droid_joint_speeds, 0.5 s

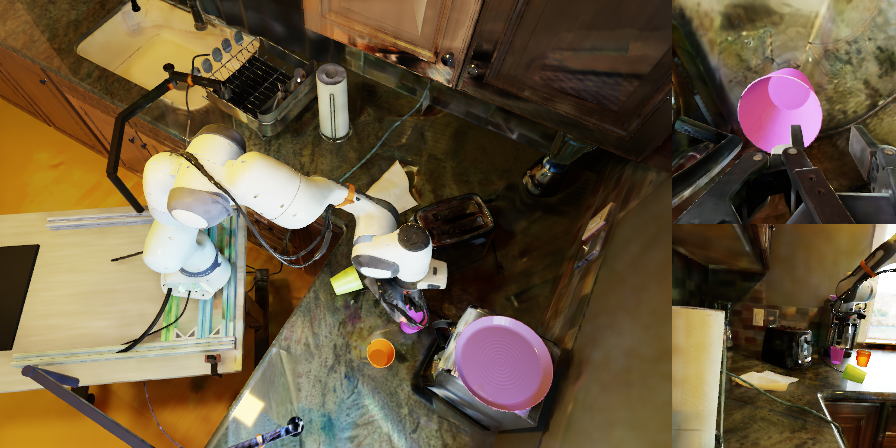R joints -15 15 -2 -115 -5 138 -45, 598 -188 129, 8 -10 -99, -51 85 -13, 40. Camera 388 -532 1287, 2 46 -89, 100 -6 -1

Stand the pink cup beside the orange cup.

[-0.01, 0.01, 0.02, 0.00, -0.03, 0.02, 0.03, 0.54]
